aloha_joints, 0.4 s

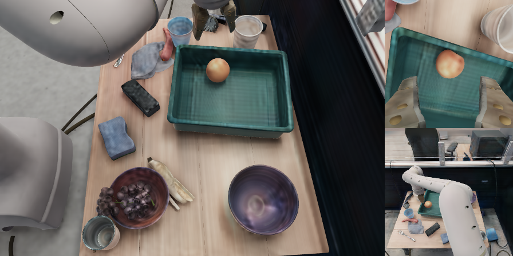R joints 23 52 50 52 -43 86 -37, 679 211 177, 9 -2 -100, 98 18 9, 78. Camera 591 -356 724, 3 45 -89, 100 -6 0
[0.397, 0.910, 0.872, 0.913, -0.753, 1.509, -0.653, 0.51]

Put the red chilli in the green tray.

[0.451, 0.911, 0.832, 0.931, -0.736, 1.504, -0.645, 0.51]
